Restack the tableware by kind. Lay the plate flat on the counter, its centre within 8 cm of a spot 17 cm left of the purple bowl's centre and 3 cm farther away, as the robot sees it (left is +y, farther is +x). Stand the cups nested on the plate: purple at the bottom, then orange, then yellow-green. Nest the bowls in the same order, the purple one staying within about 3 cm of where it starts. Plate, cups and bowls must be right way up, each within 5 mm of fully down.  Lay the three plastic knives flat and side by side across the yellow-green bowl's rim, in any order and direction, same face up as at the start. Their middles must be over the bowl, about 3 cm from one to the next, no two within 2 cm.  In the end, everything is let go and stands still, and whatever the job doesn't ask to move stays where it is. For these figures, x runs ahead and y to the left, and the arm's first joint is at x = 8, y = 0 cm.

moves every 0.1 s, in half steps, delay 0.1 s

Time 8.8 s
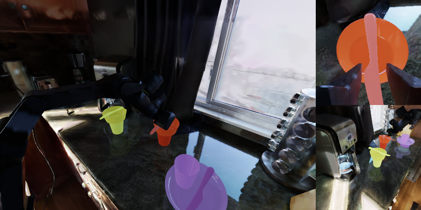C528 R505581365544577545573498431029

R512520516
R508512510
R507512507
R509514508
R509518511
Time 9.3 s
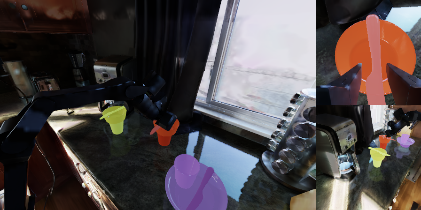C528 R507584368544577546573499432029

R510516509
R509514508
R506510505
R504506504
R501504501501500501492
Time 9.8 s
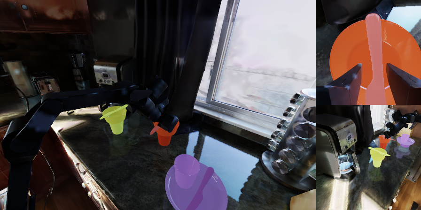C528 R509588370544577546573499432029

R501502501501500501492
hold
hold
hold
hold
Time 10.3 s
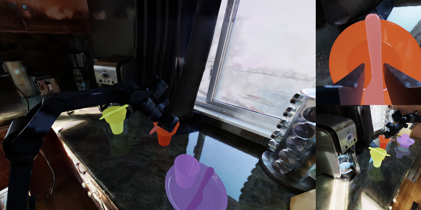C528 R509588370544577546573499432022

hold
R501500499500500500487
R500502500500500500487
R500502500500500500494
R500502500500500500495
R500500500500500500495
R500500500500500500495
R499496499500500500504
R499492499
R500482500
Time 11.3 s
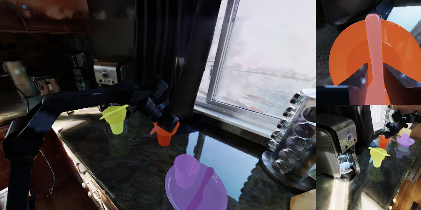C528 R509588370544577546573499432014

R500472500
R500468500
R500474500
R500486500
R500496500
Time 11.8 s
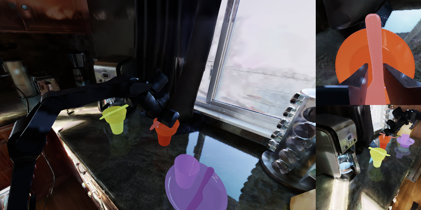C528 R509582370544577546573499432014

hold
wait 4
R490500508
R463500531497500503500
R426502560496498504500
R392500580497498506500
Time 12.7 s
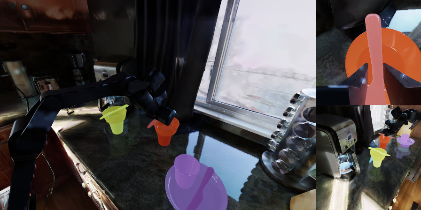C528 R504582374543578545573499432014

R365502588497498506500
R344500588499496504500
R332500577
R333498559499496501500
R345498542
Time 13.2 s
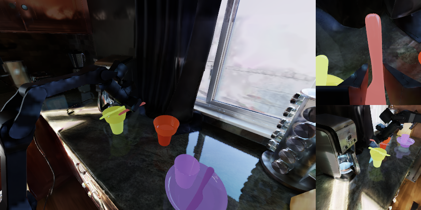C528 R467582394539580545576500435014

R367496527501496499500
R399498516
R439498507
R477498501
hold
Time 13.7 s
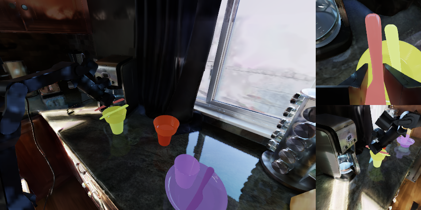C528 R441581400539579546577499437014

hold
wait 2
R501510501
R501522501501498499500
R501528501
R500524500
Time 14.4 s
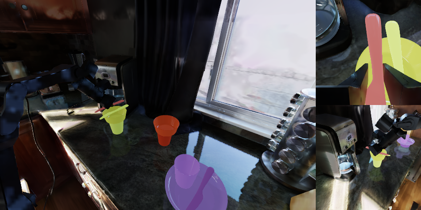C528 R441583400540579547577499437014

R500520500
R500514500
R500508500
R500504500
hold
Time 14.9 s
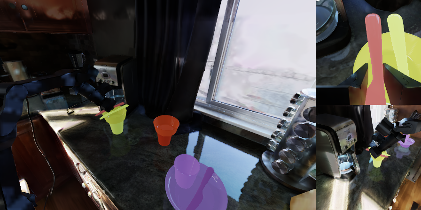C528 R441587400540579547577499437014

R500500500500500500514
R500500500500500500508
hold
R500500500500500500494
hold
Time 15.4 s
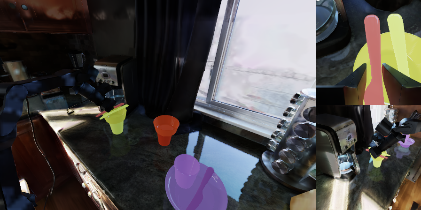C528 R441587400540579547577499437020

hold
hold
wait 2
R500488500
R500476500
R500472500
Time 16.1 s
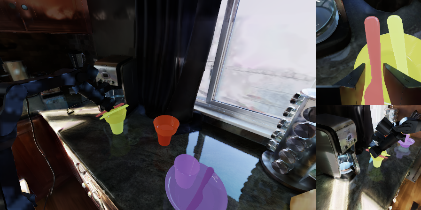C528 R441585400540579547577499437021

R500480500
R500480500
R500476500
R500478500
R500488500
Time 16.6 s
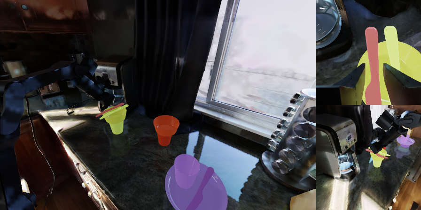C528 R441579400540579547577499437021

hold
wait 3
R506502497500502500500
R525506490502508504500
R553512478503516508500
R576514464505526513500
